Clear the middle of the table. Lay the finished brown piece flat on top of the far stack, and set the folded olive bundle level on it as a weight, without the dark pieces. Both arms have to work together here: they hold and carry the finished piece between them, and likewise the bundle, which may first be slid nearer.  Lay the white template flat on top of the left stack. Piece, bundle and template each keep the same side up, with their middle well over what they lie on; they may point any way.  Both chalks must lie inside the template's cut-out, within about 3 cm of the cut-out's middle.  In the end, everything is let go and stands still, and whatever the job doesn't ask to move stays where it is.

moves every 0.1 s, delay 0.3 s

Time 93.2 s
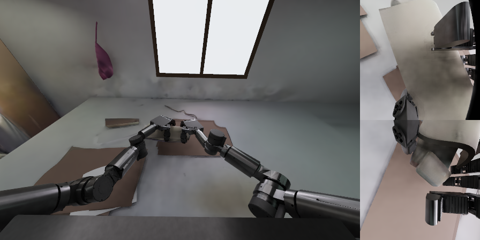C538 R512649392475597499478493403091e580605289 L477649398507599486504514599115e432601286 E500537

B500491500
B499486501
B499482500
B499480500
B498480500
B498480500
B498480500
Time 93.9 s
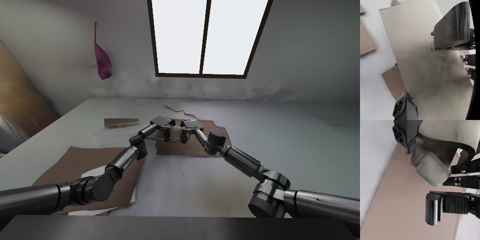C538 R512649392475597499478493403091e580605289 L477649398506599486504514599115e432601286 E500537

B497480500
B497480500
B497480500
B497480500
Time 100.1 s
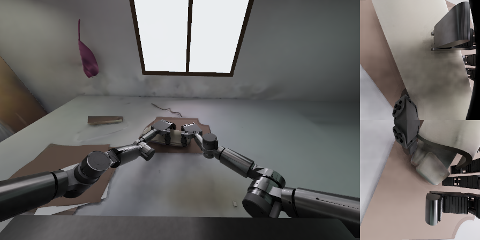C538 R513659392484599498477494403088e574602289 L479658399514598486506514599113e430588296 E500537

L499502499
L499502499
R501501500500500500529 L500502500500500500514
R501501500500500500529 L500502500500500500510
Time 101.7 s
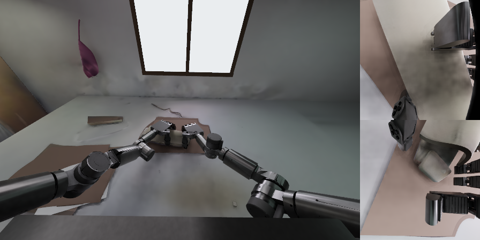C538 R515659391483599497478494403119e578605288 L478659398513598486505514599122e430589296 E500537

R503475502 L501471500
R501471500 L500467501
R501469499 L500467501
R502471495 L499468498
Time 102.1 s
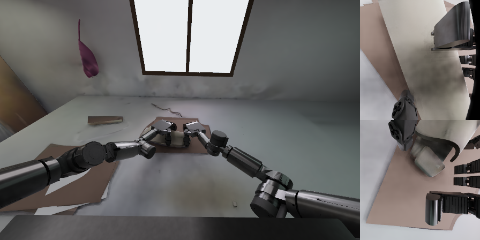C538 R518654392484599497478493403120e583605289 L480655396512598485505515599123e427577301 E500537

R503472491 L500469494
R507479474 L498476480
R511486458 L497482466e440480516
R513491453 L493482464
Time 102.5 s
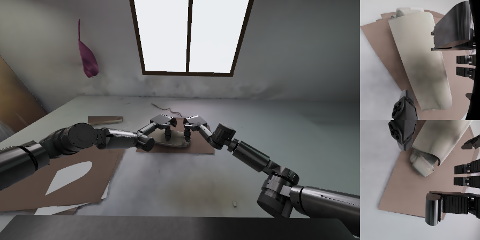C538 R518640390483599497478493403120e590604292 L480642395513598485506515599123e422562304 E500537

R515493454 L489484462499498497500
R517497464499501501500 L475486465500496499500
R520500475499502501500 L465486470501495499500
R524503485499503499500e513514483 L454487474501493499500
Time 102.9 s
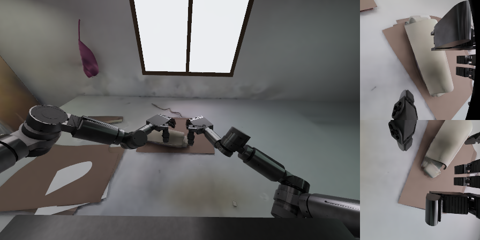C538 R523633374483599498478494403120e600611287 L478635380512598486506514599123e404553309 E500537

R526505492499503499500e512512484 L446487476501492499500
R525506493499503501500 L443486478502492499500e447500485
R525506494499503500500 L443486478502492500500e449499481
R526507494498503499500 L443486478501491500500
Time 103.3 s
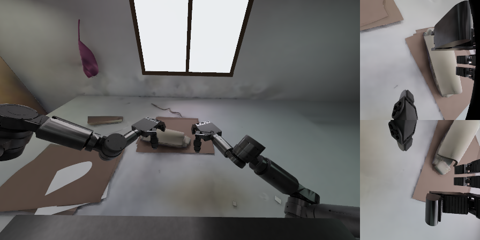C538 R532633364483598497475492403120e607617280 L461630367514598487498513599123e383552307 E500537

R526507494498503500500 L443486477501491499500
R526506494499504500500 L442487477502492500500
R526506494499504499500 L442486478502492500500e454496464
R526506494499503499500 L443486477502492500500
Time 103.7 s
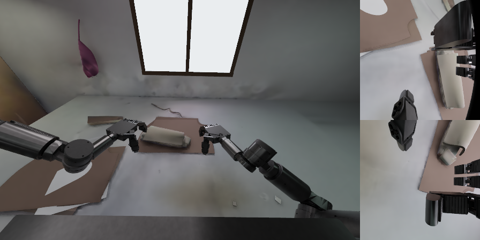C538 R543636362483598496470491405120e614619276 L436624357516598491486511598123e362550298 E500537

R526506494499503500500 L443487477502492500500
R525507494498503500500 L442487477501491500500
R525507494498503500500 L442486477501491500500
R526506494499503500500 L443486477502492499500e470487435
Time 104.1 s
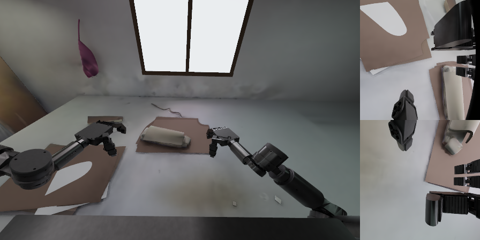C538 R553638359483598495466490407120e621620271 L415619348516599495476508597123e346548286 E500537

R526506494499503499500 L443487477502492500500
R514504497 L466494486501495501500
R503501499 L491497497
hold
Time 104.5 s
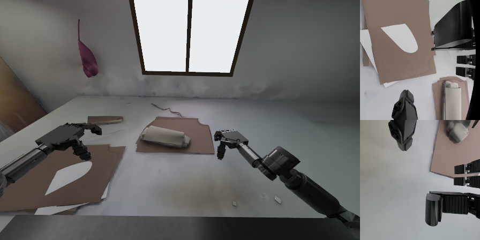C538 R566641357483598494460488409120e629620266 L386612336517599500463506593123e331541260 E500537

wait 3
B495499500
B490499500
B485499500
B482499500
B480499500
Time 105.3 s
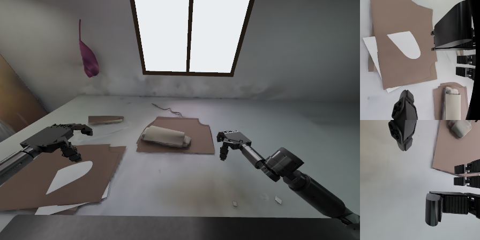C538 R568642356484598494459488410120e631620265 L381611334516599502460505591123e329539251 E500537

B480499500
B480499500
B480499500
B480499500
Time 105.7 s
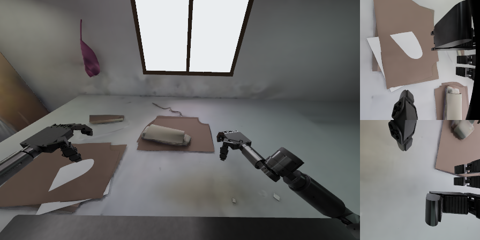C538 R568642356484598494459488410120e631620265 L381611334516599502460505591123e329539252 E500537

B480499500
B480499499
B480500499
B480500500
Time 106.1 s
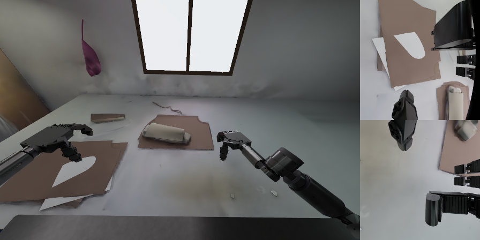C538 R568642356484598494459488410120e631620265 L381611334516599502460505591123e329539252 E500537

B480500500
B480500500
B480500500
B480500500
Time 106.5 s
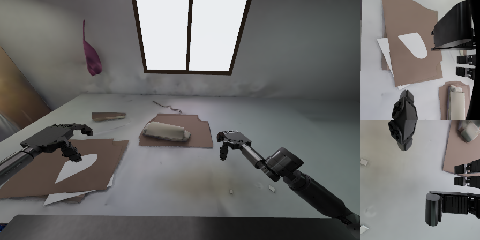C538 R568642356484598494459488410120e631620265 L381611334516599502460505591123e329539252 E500537

B480500500
B481500499
B481500499
B481500500
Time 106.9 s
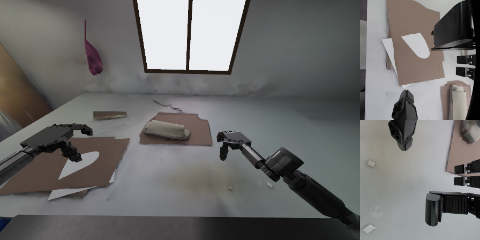C538 R568642356484598494459488410120e631620265 L381611334516599502460505591123e329539252 E500537

B480500500
B480500500
B480501500
B480501499
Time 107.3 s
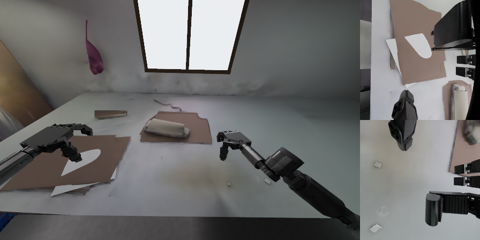C538 R568642356484598494459488410120e631620265 L381611334516599502460505591123e329539252 E500537

B480501499
B480501500
B480501500
B480501500
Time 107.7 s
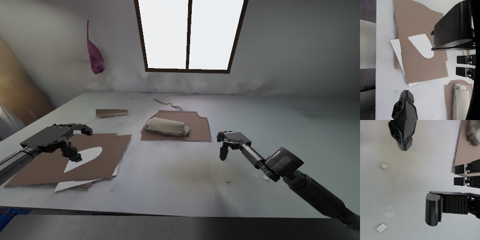C538 R568642356484598494459488410120e631620265 L381611334516599502460505591123e329539252 E500537

B480501500
B480501499
B480501499
B480501500
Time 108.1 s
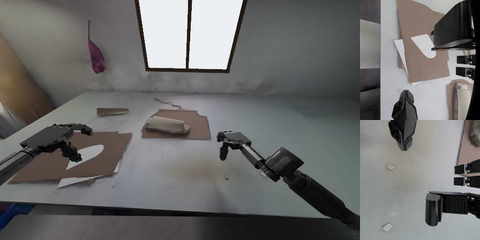C538 R568642356484598494459488410120e631620265 L381611334516599502460505591123e329539252 E500537

B480501500
B480501500
B480502500
B480502500
